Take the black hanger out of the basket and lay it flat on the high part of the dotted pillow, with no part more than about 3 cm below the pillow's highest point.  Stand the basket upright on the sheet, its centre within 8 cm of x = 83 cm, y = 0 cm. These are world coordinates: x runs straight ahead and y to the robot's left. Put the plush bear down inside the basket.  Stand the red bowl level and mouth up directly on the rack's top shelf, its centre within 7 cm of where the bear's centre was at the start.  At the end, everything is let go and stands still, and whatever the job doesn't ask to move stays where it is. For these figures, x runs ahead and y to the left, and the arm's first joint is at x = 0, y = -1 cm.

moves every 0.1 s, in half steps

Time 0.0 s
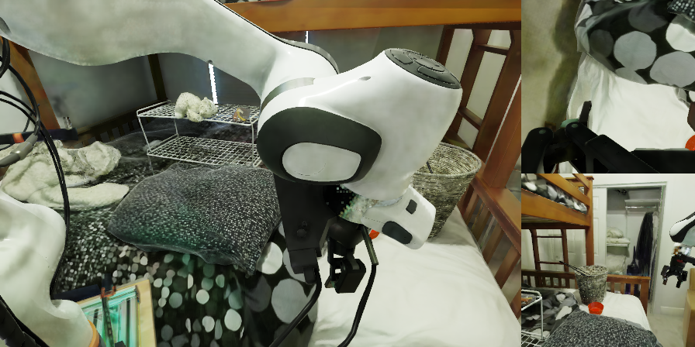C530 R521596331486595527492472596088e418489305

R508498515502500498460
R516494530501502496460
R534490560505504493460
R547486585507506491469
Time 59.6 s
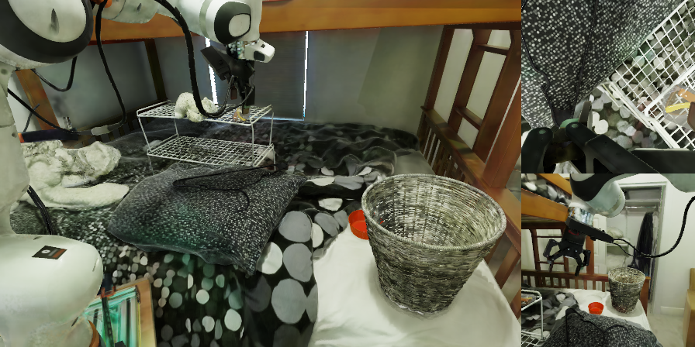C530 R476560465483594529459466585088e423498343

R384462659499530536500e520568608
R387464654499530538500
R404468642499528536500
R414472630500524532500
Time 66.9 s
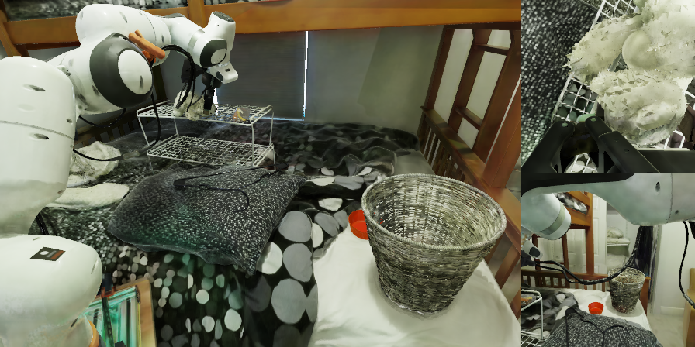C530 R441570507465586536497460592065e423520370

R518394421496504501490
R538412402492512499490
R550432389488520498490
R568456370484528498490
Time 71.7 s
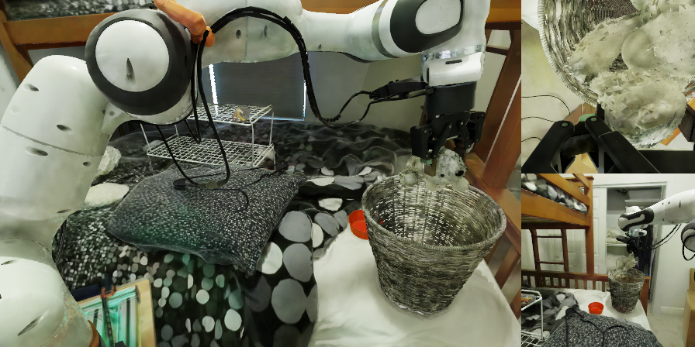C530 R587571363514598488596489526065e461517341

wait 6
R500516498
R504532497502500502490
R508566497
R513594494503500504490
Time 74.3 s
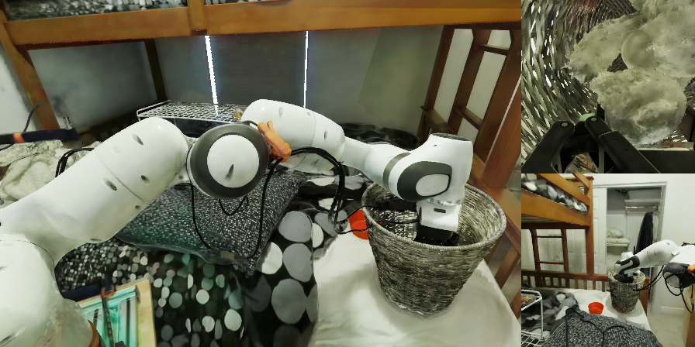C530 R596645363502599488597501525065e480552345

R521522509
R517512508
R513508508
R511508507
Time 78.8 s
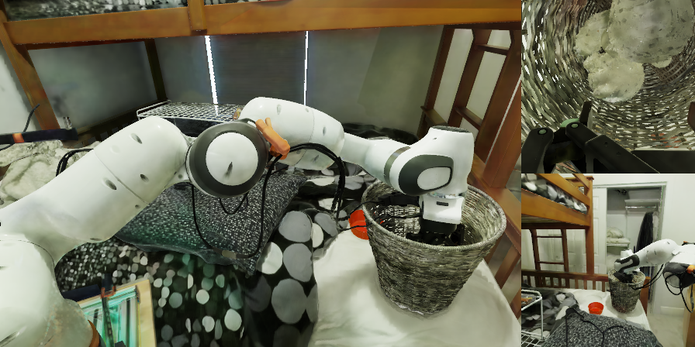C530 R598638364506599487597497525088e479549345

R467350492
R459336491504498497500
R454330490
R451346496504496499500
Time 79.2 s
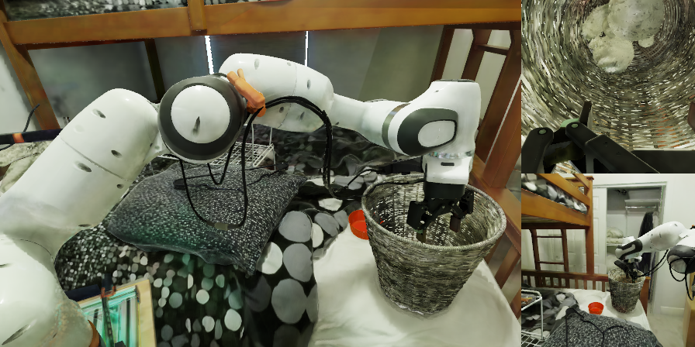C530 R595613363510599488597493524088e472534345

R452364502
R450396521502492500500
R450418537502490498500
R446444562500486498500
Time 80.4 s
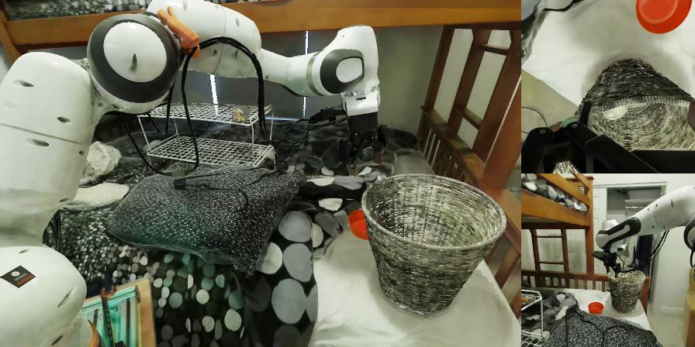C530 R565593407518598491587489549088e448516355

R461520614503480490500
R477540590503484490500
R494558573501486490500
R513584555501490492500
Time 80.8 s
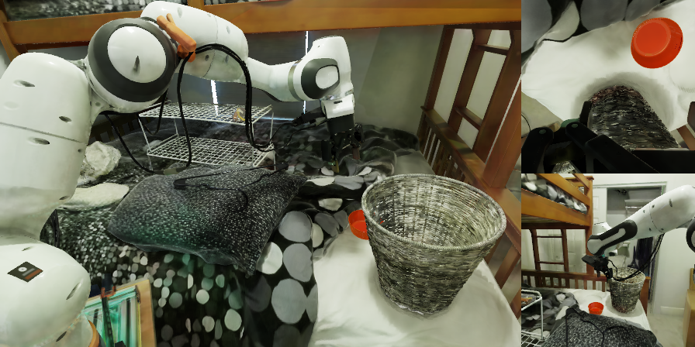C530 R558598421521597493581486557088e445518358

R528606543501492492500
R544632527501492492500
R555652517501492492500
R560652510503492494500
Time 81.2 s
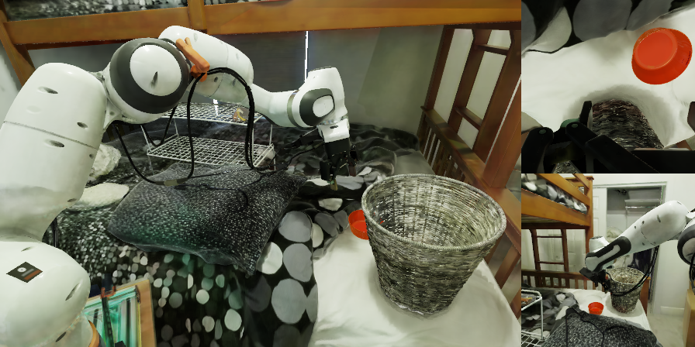C530 R560617423524597492579485560088e447524363

R560644508505492495500
R556620509506492497500
R550598514506492497500
R545568518508492499500
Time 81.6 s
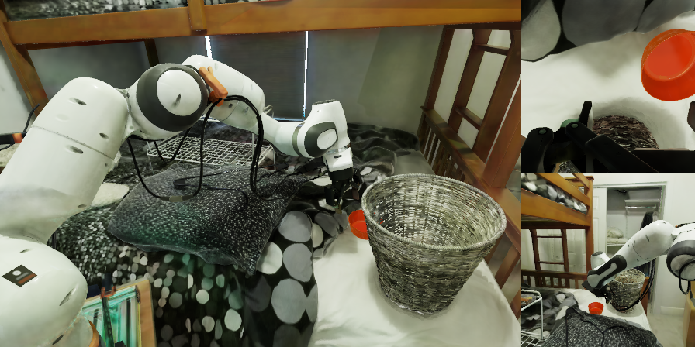C530 R563635421525596491578485561088e451532366

R542548525508494499500
R536528526508494499500
R534514526508494499500
R529508524508496499500
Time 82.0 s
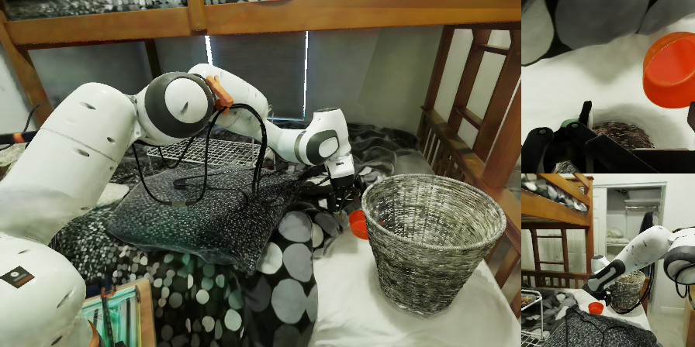C530 R565640421526596491577485562088e453536367

R529506524508496499500
R529506522508496499500
R527508521508496499500
R527506519506496497500
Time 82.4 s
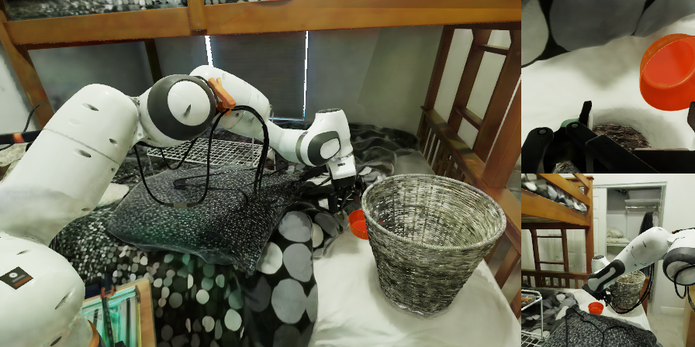C530 R566641421525597493577484562088e454537367

R522500517
R514496516
R504492516
R499492508
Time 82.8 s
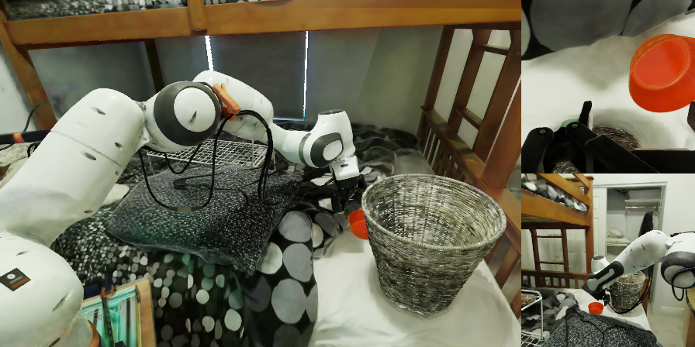C530 R569641424527596495576482563088e456539367

R496494503
R496498497
R495500495
R495500495
R495500495
R495500495
R495500495
R495500495
R495500495
R495500495
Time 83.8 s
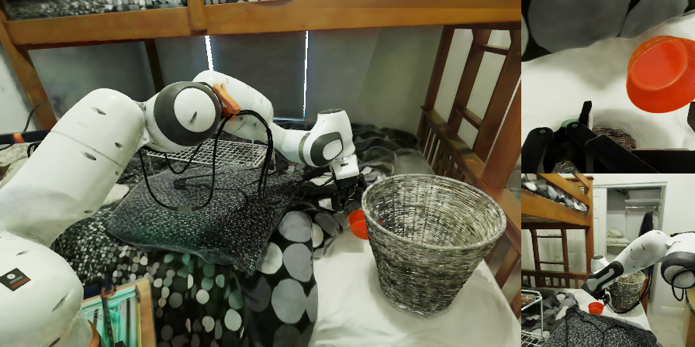C530 R569641424527596495575482563088e456539367

R496498497
R497496496
R498496498
R498496498
R502512498502500500460
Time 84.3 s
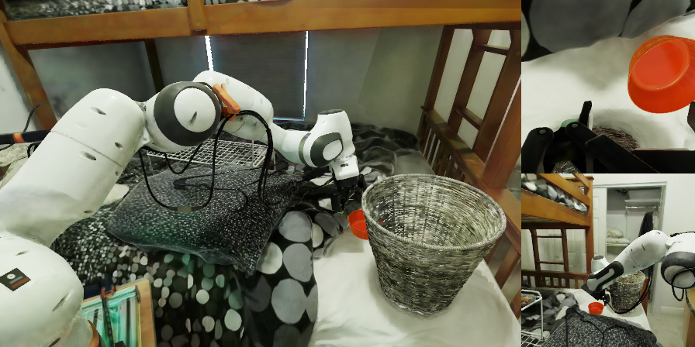C530 R569641424527596495576482563086e456539367

R508528497502500500460
R518552498504500499460
R529570502508500497470
R535584504508500497480
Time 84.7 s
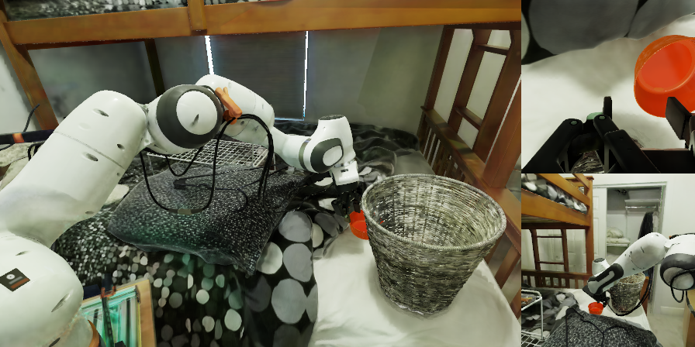C530 R569646422526596495576482562049e457541367

R537590505508498497490
R538582509508498497500
R538572515508498497500
R537560519506498497500
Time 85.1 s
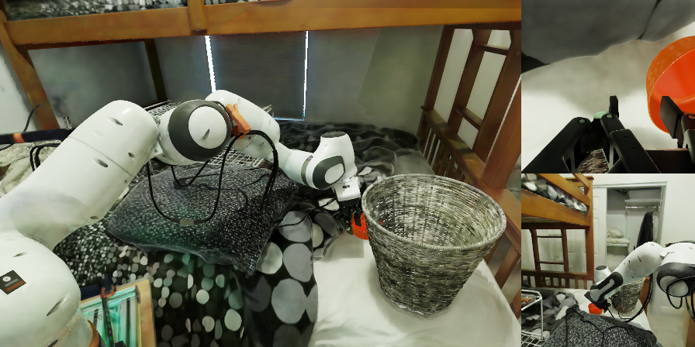C530 R571657420527596496577482562044e460547367

R535554520506498497500
R533546520506498497500
R529542520506498497500
R527530519506498497500
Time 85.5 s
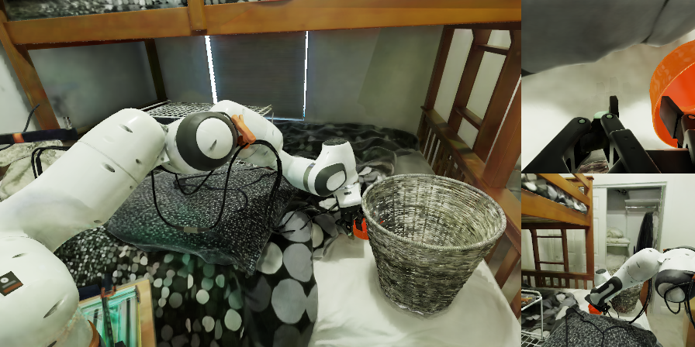C530 R573663420527596496576482562044e461552368

R523522519506498497500
R521516519506498497500
R521512519506498499500
R518512518506498499500
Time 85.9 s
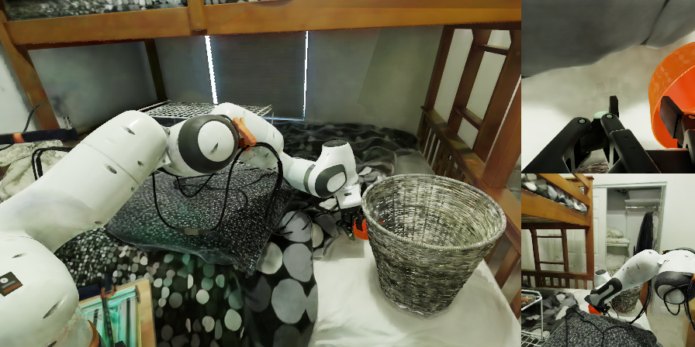C530 R573663421527596496576481562044e462554368

R518512516506498499500
R516512514
R514506512
R509500511
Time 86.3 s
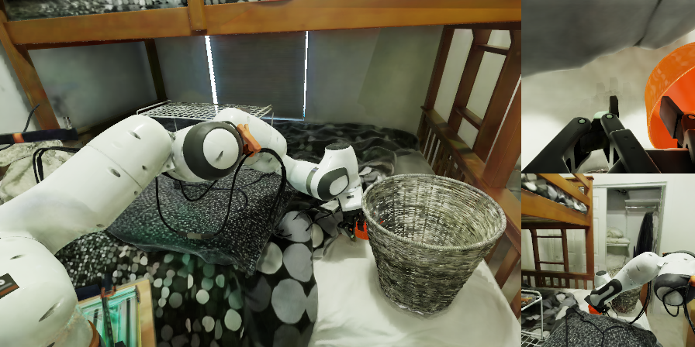C530 R575665422527596498576480562044e464556367

R505496509
R501496506
R498496502
R496498499
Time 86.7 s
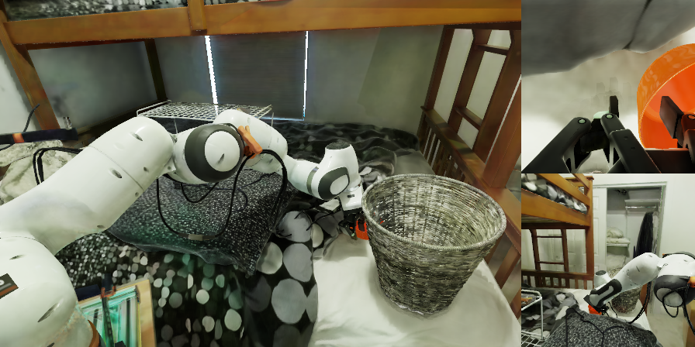C530 R576665423528596499575479562044e464557367

R496500497
R496500497
R496500497
R496500497
R496500497
R496500497
R496500497
R496500497
R496500497500502500460
R497500496500502500460
R498498498500500500460
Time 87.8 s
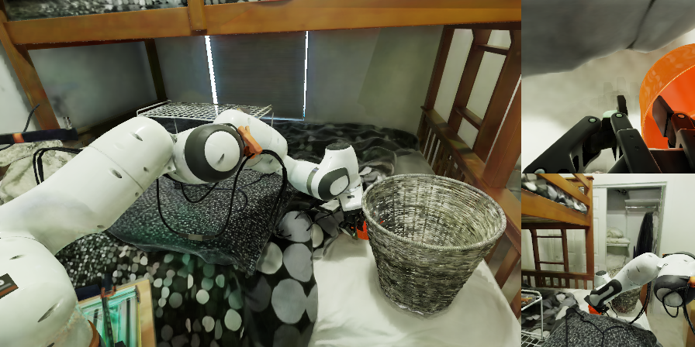C530 R576665423528596499575479562031e464557367

R498496500500500500469
R498496500500500500479
R498496500500500500489
R495502495498502502495
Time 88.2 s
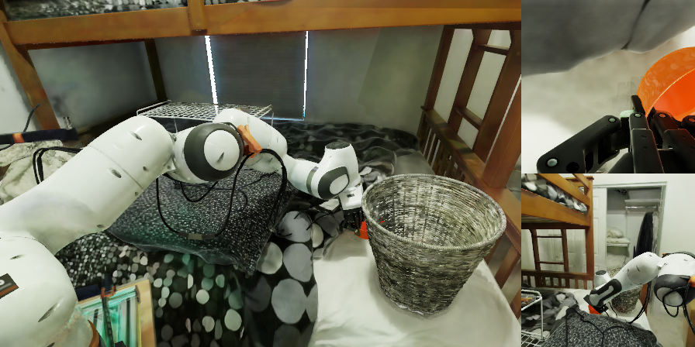C530 R576664423528596499575478562005e464557367

R497504494
R497504494
R497504494
R497504494
R497504494
R497504494
R497504494
R497504494
R497504494
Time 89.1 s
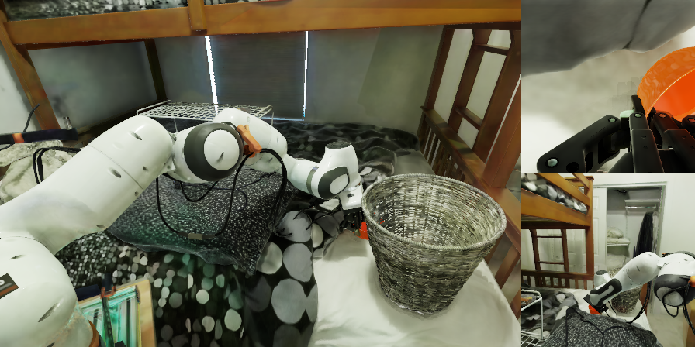C530 R576664423528596499575479562004e464557367

R497504496
R499504496
R500504498
R494488499
R490472497
R482440498
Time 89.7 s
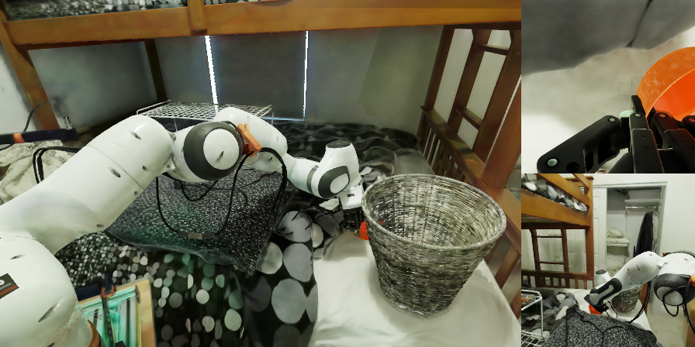C530 R575664422526596498576480562004e463555367

R474410501
R465366511
R455332514503498496496
R439310514503494496496
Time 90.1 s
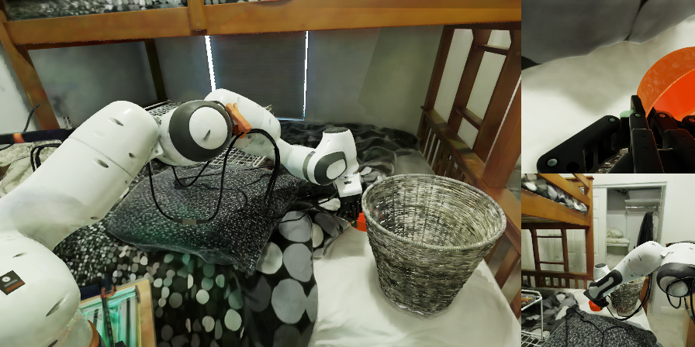C530 R571651423526597497577481561004e459545367

R425300512503492496496
R409304510501482496496
R398312507501474496496
R388322509501468496496
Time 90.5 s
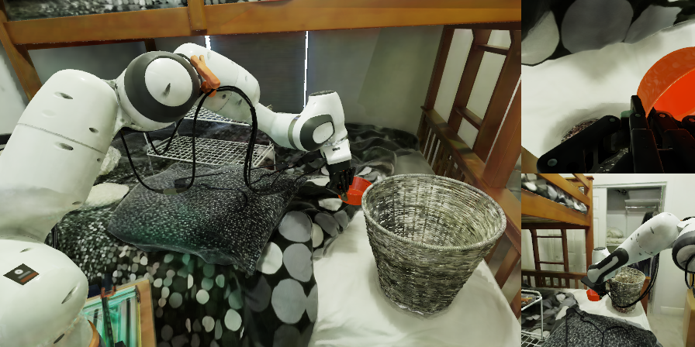C530 R559625425526596499573481566004e448525363

R382328507501462496496
R380330510501460496496
R380330510501460496496
R382330511503460496496
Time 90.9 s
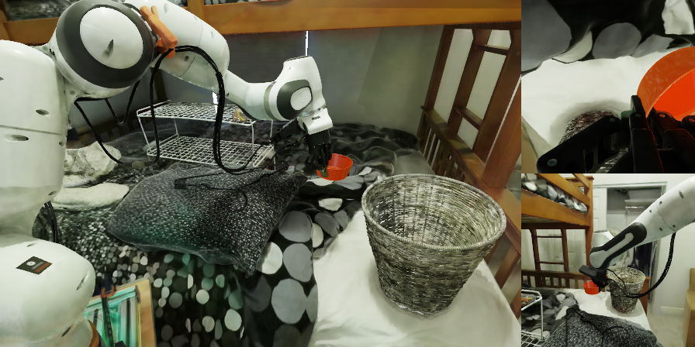C530 R544606427526597501563482575004e437510355

R384330511503460494496
R387330513505458493496
R389332515505458493496
R386338525505458493496
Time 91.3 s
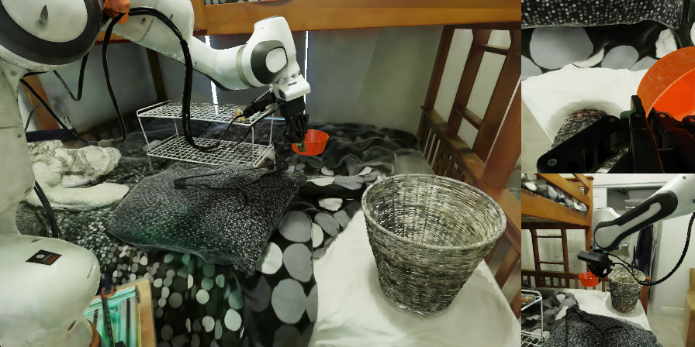C530 R526585429525597504550483585004e428498341

R384344535505458493496
R376358555507456493496
R374370569507454491496
R372390587505454491496
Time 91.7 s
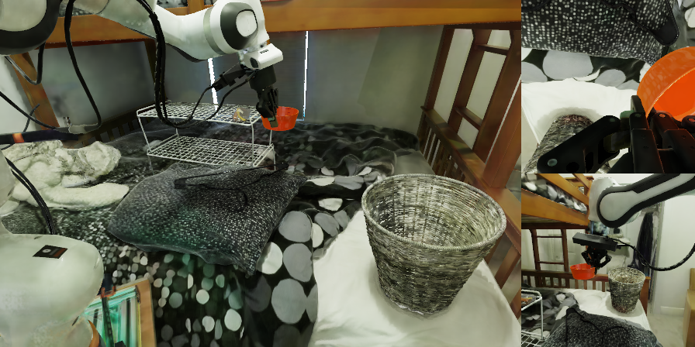C530 R503565435522597510531483594004e422493329

R376406599505456489496
R382424614505456489496
R390438627505458489496
R395456639505460489496
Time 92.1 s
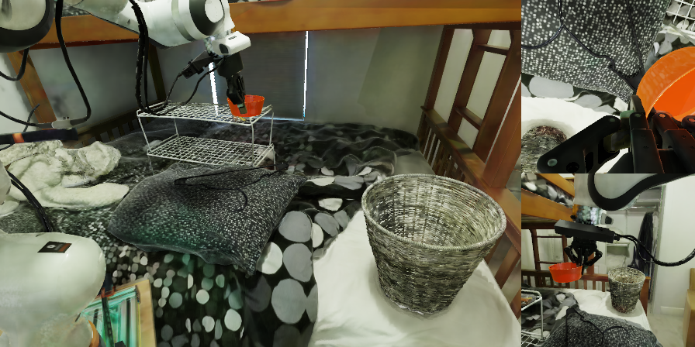C530 R481558449520597514511483598004e419492329

R401470650505462489496
R400482660505462491496
R401486666505464491496
R399486671505464493496
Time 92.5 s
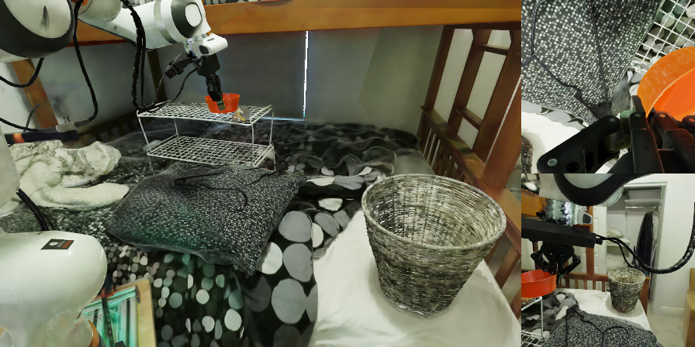C530 R465560464519597516496484599004e416495338

R399486671507464493496
R407484666507464493496
R412486659507466493496
R431494650507468495496
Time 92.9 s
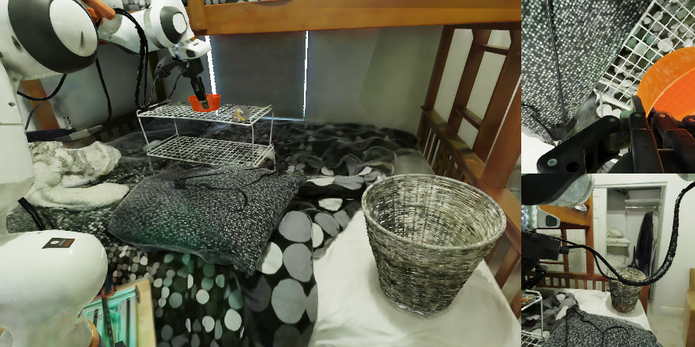C530 R448563482516597518481485597004e413502352

R446502644507470495496
R471514635509478495496
R490524626509486495496
R504524610510490497496
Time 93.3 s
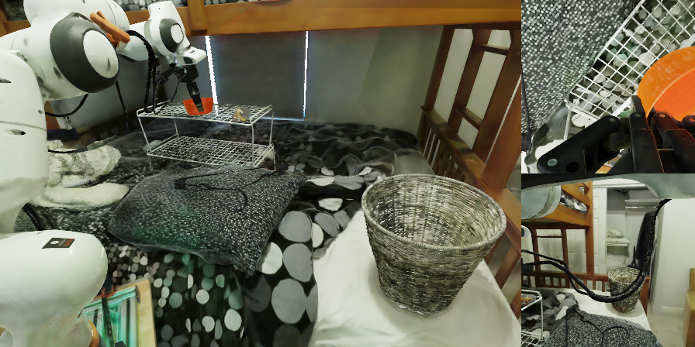C530 R439569496515597519471486595004e411512364

R515520597510492497496
R517506581512492498496
R515496567512494498496
R511494551510494499496
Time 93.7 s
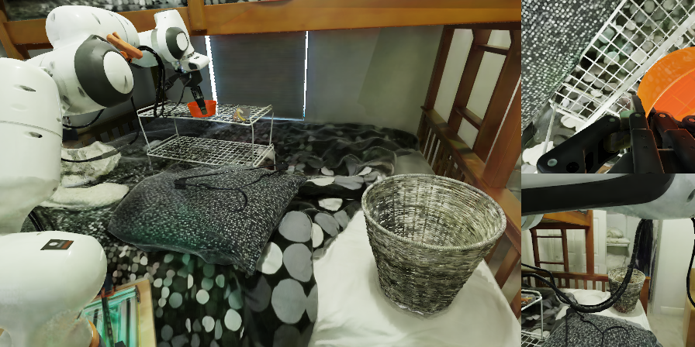C530 R441574504516597520471485595004e412521372

R507492541508494499496
R505492538508494499496
R505492536508492499496
R504492534508492499496
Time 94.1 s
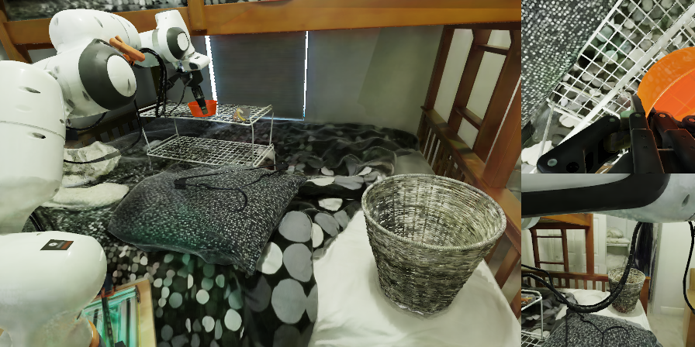C530 R441574505516597520471485594004e413523373

R504492532508492499496
R504492530508494499496
R501492524506496499496
R501492520506498499496
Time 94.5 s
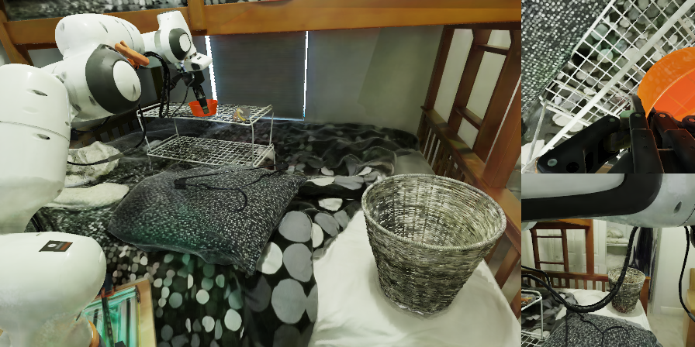C530 R442574508515596522468484594004e414524375

R500490514
R499490508
R499490504
R498490502
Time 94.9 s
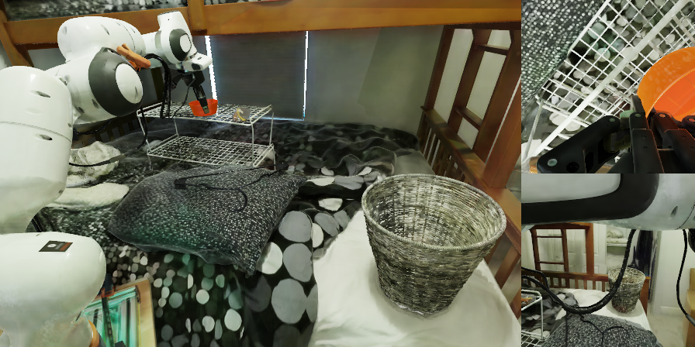C530 R442574509515596523468483593004e414526376

R498490502
R498490502
R500490500
R500492498
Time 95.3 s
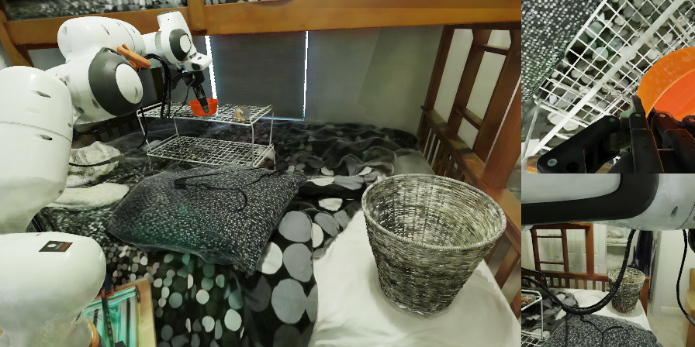C530 R442574510516596524468482593004e414526376

R499492496
R499494496
R499494494
R499494494
R499496494
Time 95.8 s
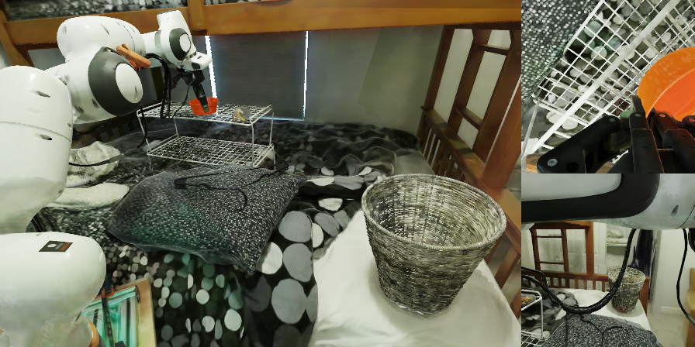C530 R442573510516596524468482593004e414526376

R499498494
R499502494
R499504494
R499504494
R499504494
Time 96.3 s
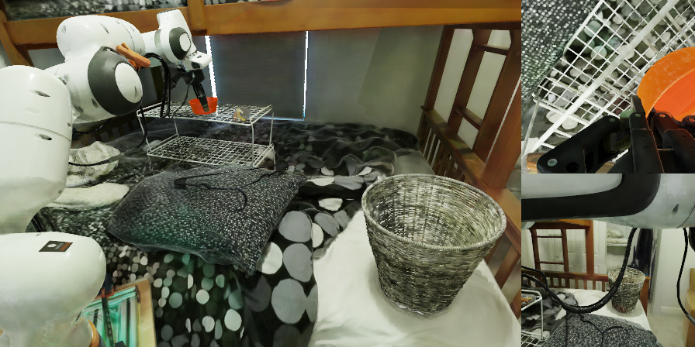C530 R442573510516596524468482593004e414525375

R499502496
R497500496
hold
hold
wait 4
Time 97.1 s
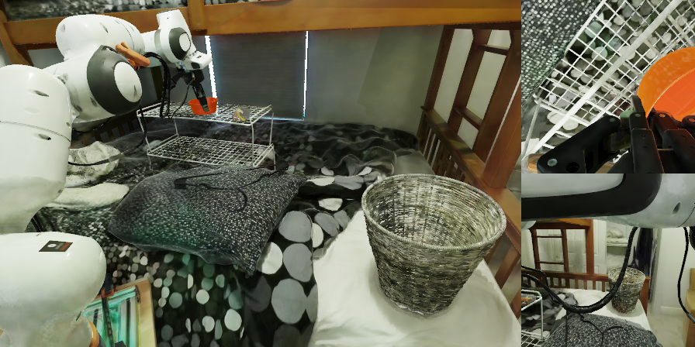C530 R441573509515596524468482593004e414525375

hold
hold
hold
R502502500500500500531
R502502500500500500531
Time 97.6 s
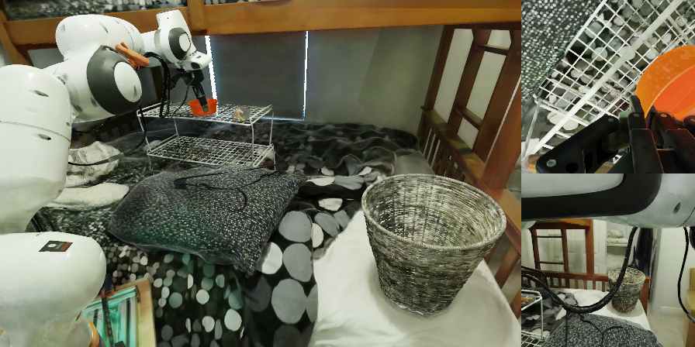C530 R441573509515596524468482593011e414525375

R502500500500500500529
R502500500500500500519
R502500500500500500510
hold
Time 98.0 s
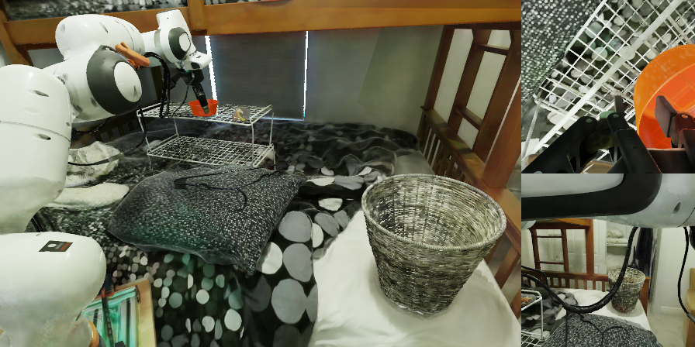C530 R441573509515596524468482593035e414525375

hold
hold
R499484496500500500540
R497468492500500500540
R492442483500500500540
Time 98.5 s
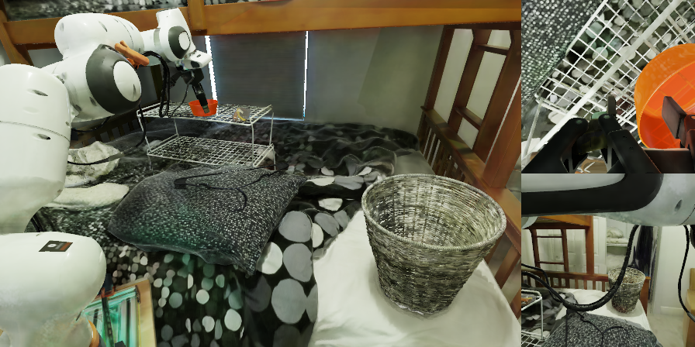C530 R441571509515596524468482593053e414524374

R489422475500500498540
R485418462500500498531
R485422449500500498521
R493444428499500496512
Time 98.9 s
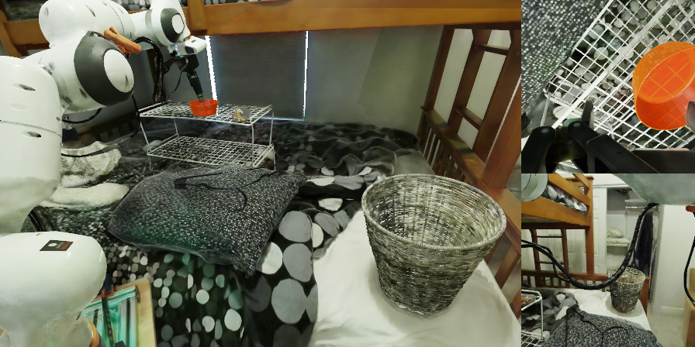C530 R439559504514596524468481593087e413518370

R498464409
R501482403
R502490407
R502496423
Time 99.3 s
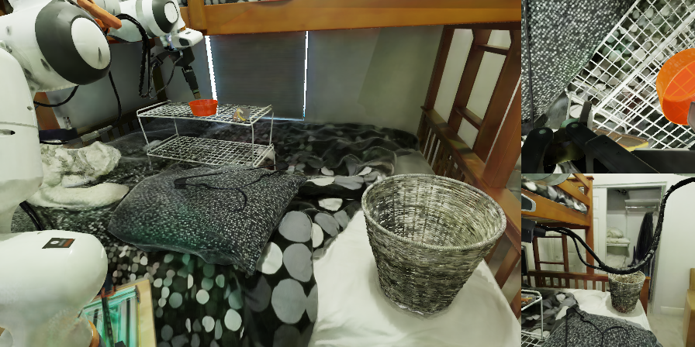C530 R438555492514596522468483593088e412508359

R502500439
R503502463505502495500
R504502485505502495500
R504502499505502493500
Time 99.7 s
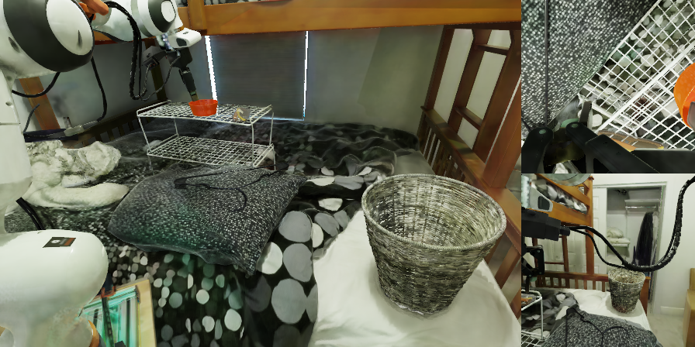C530 R438555483512597521467484593088e412501350

R505500509505502493500
R506498515507502493500
R508494517507504493500
R506494513505504493500
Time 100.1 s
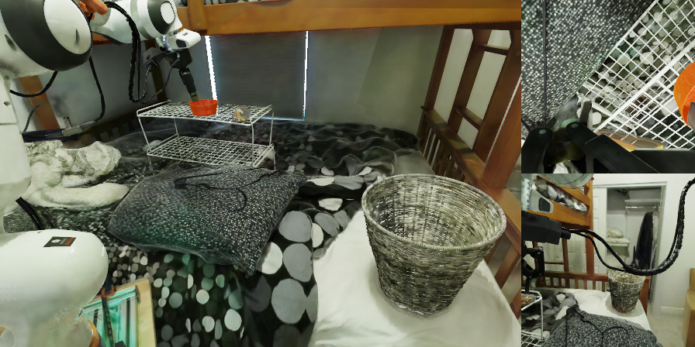C530 R438555484514596523467483593088e412501350

R503494508
R503496504
R502498502
hold
